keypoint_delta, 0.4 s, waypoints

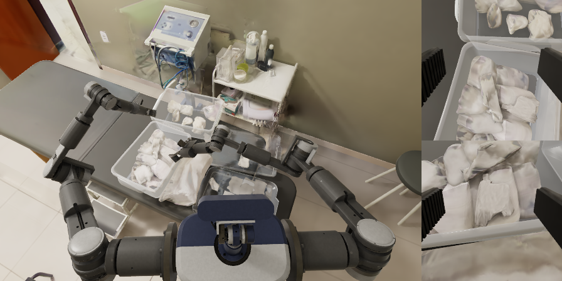R -198 1084 673, -61 69 39, 55 2 83, 73. L -318 925 789, 14 82 55, 97 1 -25, 73. Camera 1276, -1 83 56, 100 2 0

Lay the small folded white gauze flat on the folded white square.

R521446464533527516537521490 L502502501504500498495500500
